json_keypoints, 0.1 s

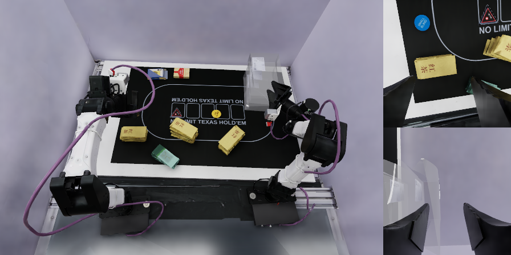R 424 -351 201, 74 67 1, -2 1 100, 55. L 333 270 216, 61 -21 -77, -21 -97 11, 86. Camera -147 67 933, 48 -6 -88, -8 -100 2
{"right": {"points": [335.7, -431.4, 199.8, 425.3, -351.1, 163.5, 423.6, -350.3, 238.6]}, "left": {"points": [260.4, 295.8, 308.0, 322.3, 218.6, 221.8, 344.3, 321.9, 210.5]}}

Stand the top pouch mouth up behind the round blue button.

{"right": {"points": [348.5, -434.6, 190.8, 438.0, -355.1, 152.6, 439.5, -355.8, 226.8]}}
